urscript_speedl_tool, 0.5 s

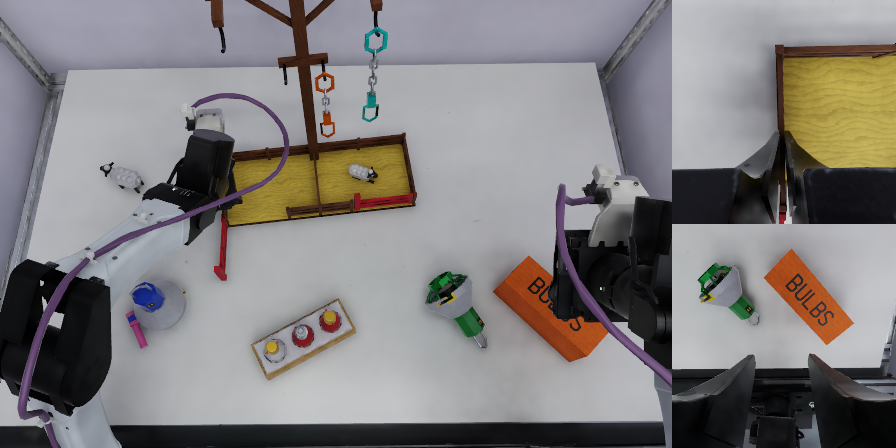R 287 650 168, -1 87 49, 100 0 1, 48. L -221 857 412, -8 74 67, 99 0 11, 4. Camera 899, -2 93 37, 100 2 0

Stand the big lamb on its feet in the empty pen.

speedl(in_tool([0.000, 0.000, 0.000, 0.00, 0.00, 0.00]), a=5) # right
rq_move(113) # right
speedl(in_tool([-0.001, -0.001, 0.001, 0.00, -0.01, 0.01]), a=5) # left
rq_move(255) # left
